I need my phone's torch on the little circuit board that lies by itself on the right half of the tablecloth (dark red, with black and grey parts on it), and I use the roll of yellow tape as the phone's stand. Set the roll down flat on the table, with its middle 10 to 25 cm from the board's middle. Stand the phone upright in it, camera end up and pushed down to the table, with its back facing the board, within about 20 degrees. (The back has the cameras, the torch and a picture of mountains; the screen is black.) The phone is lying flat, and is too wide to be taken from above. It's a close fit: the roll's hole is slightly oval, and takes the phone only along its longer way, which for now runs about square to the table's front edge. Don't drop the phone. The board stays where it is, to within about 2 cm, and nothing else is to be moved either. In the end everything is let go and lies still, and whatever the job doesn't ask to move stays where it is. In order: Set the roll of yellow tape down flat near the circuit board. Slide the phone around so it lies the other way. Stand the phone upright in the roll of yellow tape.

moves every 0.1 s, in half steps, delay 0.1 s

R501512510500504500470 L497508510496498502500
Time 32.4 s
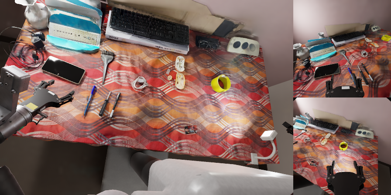C569 R667605268476558578596502528071e642597155 L459635296540556573588501452071e473610178

R502526520500506498470 L493514521492498503500
R499554542500510500481e501508506 L487526544485496506500e439484530
R499574561498516500500e500518514 L480538563477492511500e421482548
R488590570496520500500 L483548571471494512500
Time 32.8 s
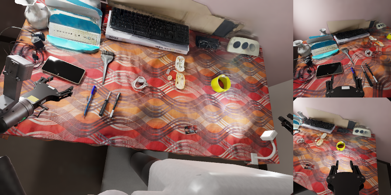C569 R669613274483559579598500521042e642600157 L456640302534564569590500456071e466609183

R482590579498520500500 L480548579473492511500
R466588585498522502500 L478546581473492513500
R460584588496524500500 L478544581471492514500
R453574592494524497500 L478540579473492513500
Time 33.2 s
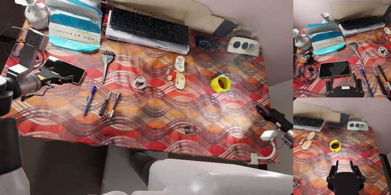C569 R667635292501563578600498500042e639612168 L451652319523582553593498463071e452607203

R454570598491526495500 L477536577475492513500
R455566596489526495500 L483526557481494508500
R459564592488524497500 L487514540489496505500
R466544569490518501500e463540591 L492506519494498503500
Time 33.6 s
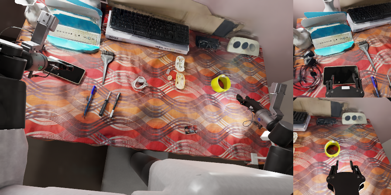C569 R661651309521570568597491479042e633625185 L447659330515590542595499467071e446605220

R474526548494512503500 L497500506
R491510523
R493504511
hold
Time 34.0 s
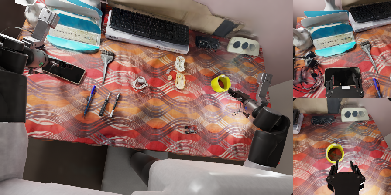C569 R658654314524572565596491474042e628629196 L447659331515590541595500468071e446604223

hold
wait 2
R501508512 L503506512
R505514524 L507510521
R511524541 L513520541
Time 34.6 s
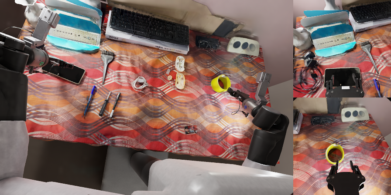C569 R658656316524572565596492474042e628629198 L447659332514590541595500468071e446604225

R515532553 L517528556
R516534548 L518536550
R513534541 L515538536
R511526527500500498460 L510538519
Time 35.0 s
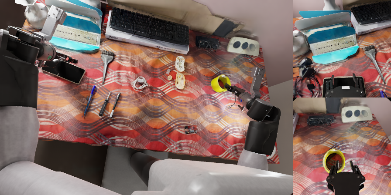C569 R661663326524572565596492474042e630630205 L450667342514590541595500468071e449607233

R508518517500500500460e518496512 L505532509
R505508509500500500473e517496504 L502522504
R504502503500498498492 L502512502
R502502500500498500492 L502504502
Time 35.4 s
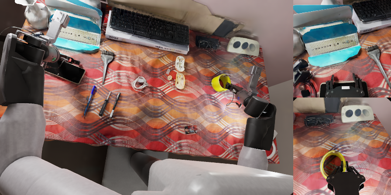C569 R662665329524571566596491474009e632629207 L450671343514590541595499468071e451609235

R502502498500500500492
hold
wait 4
R498494496 L500502496
R494488497 L497504490
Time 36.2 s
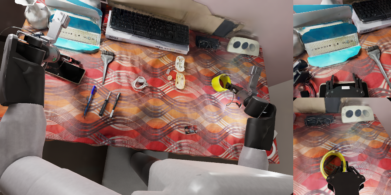C569 R662665328524572565596491474009e634629206 L450672343514590541595500468071e451609234

R477474495500486500492 L493502473
R463460492502474500492 L489500459
R452462486502456498492 L485500443500502502500
R438470484502442498492 L483502432500504502500
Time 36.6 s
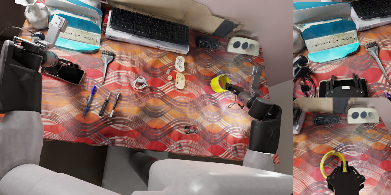C569 R655661326514572568599493488009e639626203 L449671337515590542594500467071e450609229

R437480480501436496492 L483504426498506500500
R433488480501432496492 L483504426498506500500
R433496478499432494492e595418502 L481504426498506500500
R435500478499432494492 L483504426
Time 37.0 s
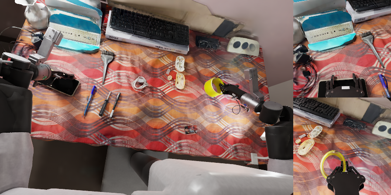C569 R639657322480571568594493535009e658613198 L446671324516589542593500463071e448607216

R431498478500432496492 L481504426498504500500
R431498480500432496492 L483504426498506500500
R427498483502432498492 L481504426
R425498483504434498492 L479504426498504500500
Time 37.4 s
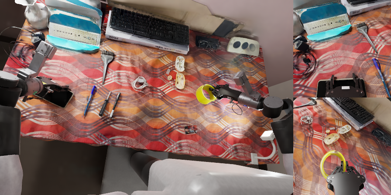C569 R623658316450572549564493576009e669603205 L442671310517590541592501460071e447603203

R429506483504442500492 L479504426498506500500
R430512485502448500492 L477504426
R446520490500464500492 L477504426498504500500
R464520498502478502492 L477504426498504500500
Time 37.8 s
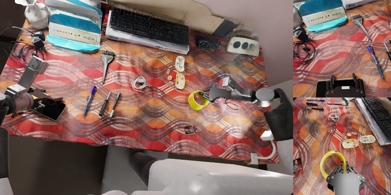C569 R608662311435572524526492596009e668604216 L438671294519589540590501456071e449598191

R484518500502490500492 L475504427498504500500
R494512503 L475502429498504500500
R499502504502500500532 L475502431498504500500
R498502502500500500532 L476502434498504500500
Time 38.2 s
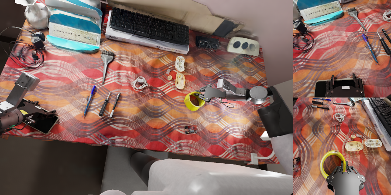C569 R606665311434572522522491597015e667605219 L434671281521589540588501452071e452594182

R502500498500500500525e511486505 L477504442
R504496500500500500507e515482504 L480504452498502500500
R522480495 L486502467e496474486
R528466495 L489502477e491474491
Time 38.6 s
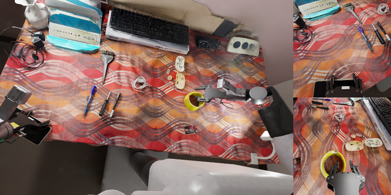C569 R607664310433572521523492597040e669602218 L430672272522589539587501451071e454591177

R549456488 L494502485
R562450480 L497500492
R559462485
R545476488
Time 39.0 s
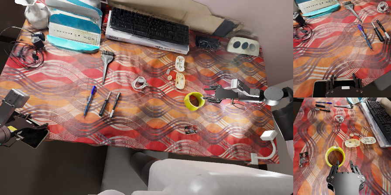C569 R616656307433571522523492597040e673597215 L429672270521590538587501450071e453588176

R521488493e513474494
R508496499e508482501
R502498500
R502496500
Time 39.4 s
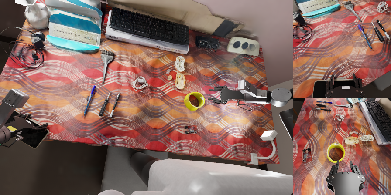C569 R620654306434572521523492597040e676592214 L429672270521590538587501450071e453588176

hold
hold
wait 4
R503494488500502502500 L500494502
R507490475500506504500 L500486502
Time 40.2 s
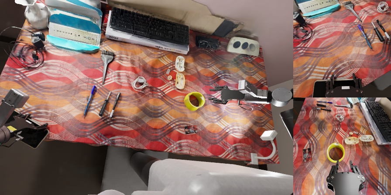C569 R620653306433571522523491597040e677588211 L429671270521590538587500451071e453587176

R519488445501516506500 L500470500503502508500
R526484420499522508500 L498458496508504515500
R534494397495522507500 L496460486519510536473
R523510423492514501500 L499480488514508529473
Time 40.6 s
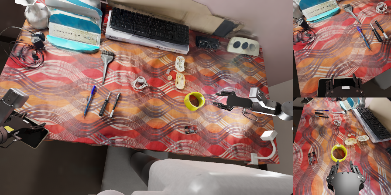C569 R623646296431562537540490591040e681568205 L427664270509589544583517448061e458585171

R525520408488514499500 L508480481516510528483
R524498402495526511500 L497474474531518553500
R539506378491528505500 L505476455538522560500
R533500389495528509500 L513484438541524555500
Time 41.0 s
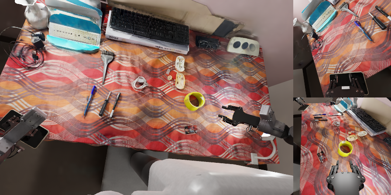C569 R627647280434561544552494585040e680539211 L426659267490581558568548445045e471583161

R528498402497526510500 L510486430543526551500e628498460
R519502429497520508500 L506496417541524539500e598510480
R512502452497512504500 L502500415542522531500
R505500477 L499508430529514521500
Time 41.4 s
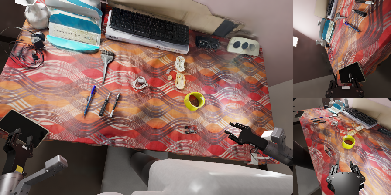C569 R632646263439557555566500575040e677531211 L428655252481547586528587459045e492582153

R501500492e502502480 L498510452519508508500
Re502502480 L500504480510504503500e488498501
R499498504 L497506492e488490497
L504502500
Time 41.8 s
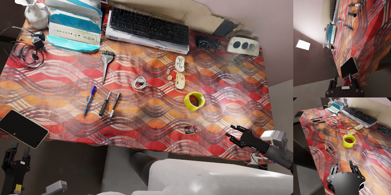C569 R633646262439557555567500574040e677531209 L428656246482539590523591466045e494584153

hold
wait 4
L503506490506502503500
L505510479513504506500
L512536464524500511500
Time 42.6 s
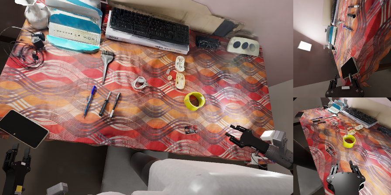C569 R633646262439557555567500575040e677531209 L428656244482535592520593469045e493585154

L515552458532498516500e485558528
L516570480534494518500e473574544
L515574506533494524500
L506552535522494515500
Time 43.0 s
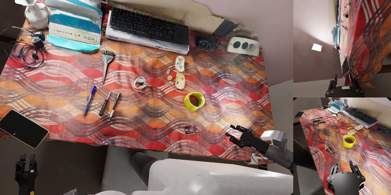C569 R633646262439557555567500575040e677531209 L431665238478509597506599492045e491596160

L496532549511496507500
L490510550507498505500
L490506548
L490500533500500500460e483500506
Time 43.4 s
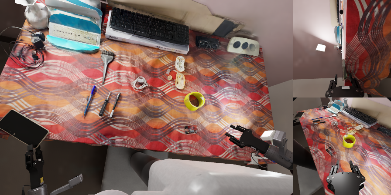C569 R633646262439557555567500575040e677531209 L430671248475500597500600500045e489607168

L493496523500500500460e480496502
L501502510498502500469
L502500504500502500488
L498498502500502500491
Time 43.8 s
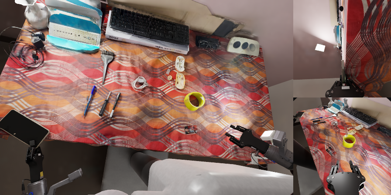C569 R633646262439557555567500575040e677531209 L429671251475500597500600500009e487607169

L498498500500500500491
L500498500500500500491
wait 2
L500492500
L500486500
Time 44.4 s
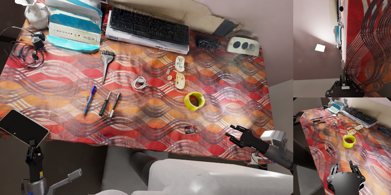C569 R633646262439557555567500575040e677531209 L429671251475501597500600499009e486606168

L507466507500506496491
L514448516499512492491
L534424532496524486491
L552412544493536479491
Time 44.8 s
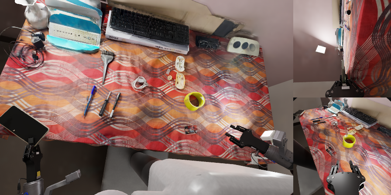C569 R633646262439557555567500575040e677531209 L433661255484504599508600497009e485599164

L569406554493544475491e446416468
L580408559493548475491e433420482
L598428562491548475491
L603442566491544477491
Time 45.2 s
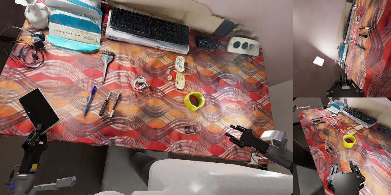C569 R633646262439557555567500575040e677531209 L449644267517510598524596486009e475587160

L610456571491540479491
L614470573494536481491
L618482572494532483491
L618488574494528485491
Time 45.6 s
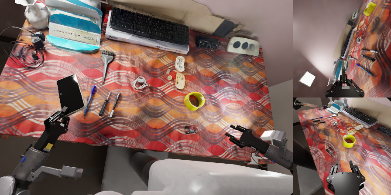C569 R633646262439557555567500575040e677531209 L470638281542512590533591473009e464583164

L620490572494524487491
L620492572493522489491
L623492567493522491491
L625488565493520491491e477552557
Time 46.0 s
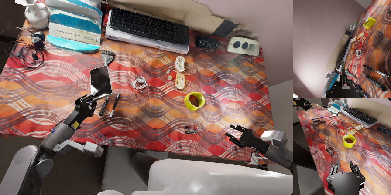C569 R633646262439557555567500575040e677531209 L494638296556514582535586462009e456588174

L626482559491520491491e485552556
L626474557491518491491
L629468549487520494491
L632464542483520496491
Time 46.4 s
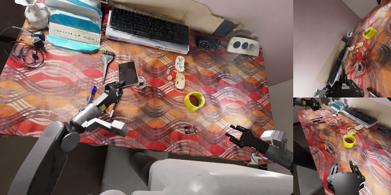C569 R633646262439557555567500575040e677531209 L515636306565518574534580451009e452597185

L633456532481522496491
L634452522479522496491
L634448512473524497491
L635446503469526498491e534566611
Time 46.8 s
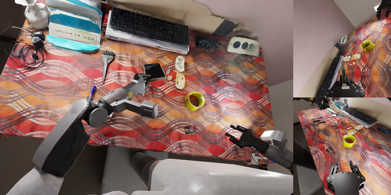C569 R633646262439557555567500575040e677531209 L542631311574530560527568432009e452606203

L635446497466526500491e552568625
L636446491462524501491
L637452483456526503491
L636464477450528504491
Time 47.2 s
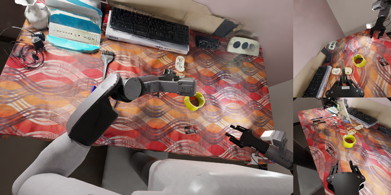C569 R633646262439557555567500575040e677531209 L571624308582549529510538408009e464618231

L628474474452526506491
L619484471455524508491
L586492477467518506491
L557494487478512503491
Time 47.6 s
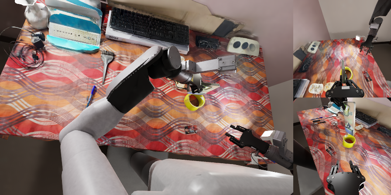C569 R633646262439557555567500575040e677531209 L594622302582557498494506400009e481620254

L526498495490504501491
L510498497e498490514
Le491492509
hold
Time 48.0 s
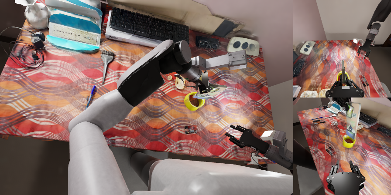C569 R633646262439557555567500575040e677531209 L597622301582557494492501400009e485618259

hold
hold
hold
hold
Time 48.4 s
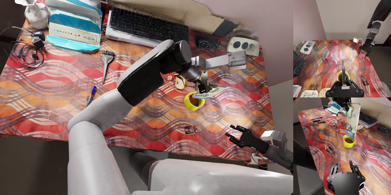C569 R633646262439557555567500575040e677531209 L597622301581558494492502400009e484618259

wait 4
L500504498
L498508498
L498520498500500498491
L498530498
L496532500e481498494
L494526503e480494498
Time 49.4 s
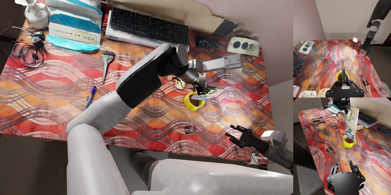C569 R633646262439557555567500575040e677531209 L597626300582556494492501400009e483619258

L496518502501500506491
L502508502501500510491
L516504500502500518491
L528502499503502524491
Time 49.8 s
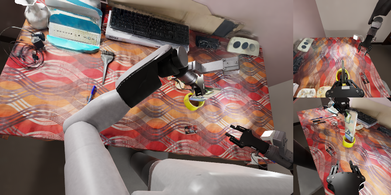C569 R633646262439557555567500575040e677531209 L597629301577563495492501400009e483616261

L530502498504502518491
L524506499503502512491
L512510501
L506508501
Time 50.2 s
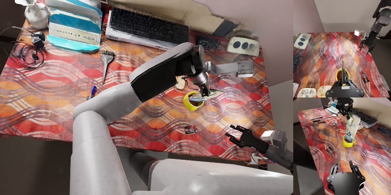C569 R633646262439557555567500575040e677531209 L601630300571571495491502400009e488613267

L502506502
Le494496503
Le494496503
hold
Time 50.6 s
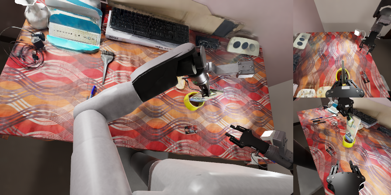C569 R633646262439557555567500575040e677531209 L602631300571571494491501400009e488613268

hold
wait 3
L500510500
L498518500
L498528498
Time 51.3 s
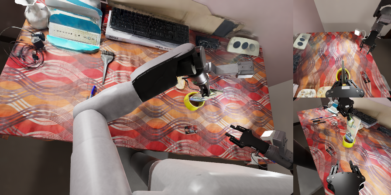C569 R633646262439557555567500575040e677531209 L602632300571570495491502400009e488613267

L498532500
L498526498
L498516498
L500508498
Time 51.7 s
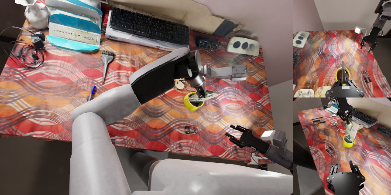C569 R633646262439557555567500575040e677531209 L602636300571570495491502400009e487614266

L500506500
L498506500
L498506500
L498506500
L498506500
L498504498
L498504498
L498504500
L498504500
L498504498
L500504498
L500504500
L498504500500498500531
L498504498500498500531
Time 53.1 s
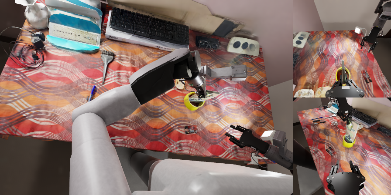C569 R633646262439557555567500575040e677531209 L602637300571570495491502400015e487615265

L498498496498500500524
L500492500500500500506
L490482503
L482472502
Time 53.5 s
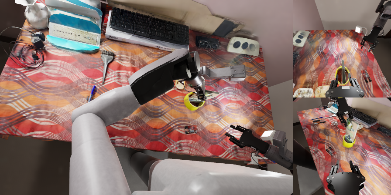C569 R633646262439557555567500575040e677531209 L600637300570571495491501400038e486614265

L472454505
L468442504
L474432505
L482430504
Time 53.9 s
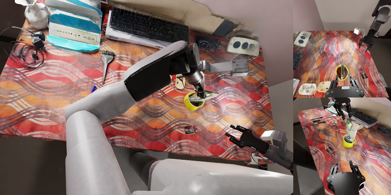C569 R633646262439557555567500575040e677531209 L595627300570571494492501400038e483611268

L490444503
L497460504e487472522
L498478502e488480516
L497492504
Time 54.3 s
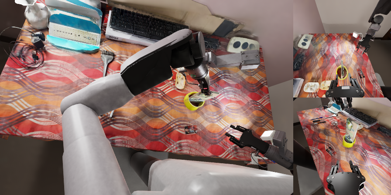C569 R633646262439557555567500575040e677531209 L593619301571571495492501400038e481607271

hold
hold
hold
hold
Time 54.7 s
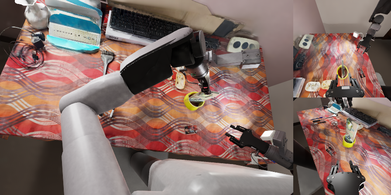C569 R633646262439557555567500575040e677531209 L593619301571571495492501400038e481606272

hold
hold
hold
hold
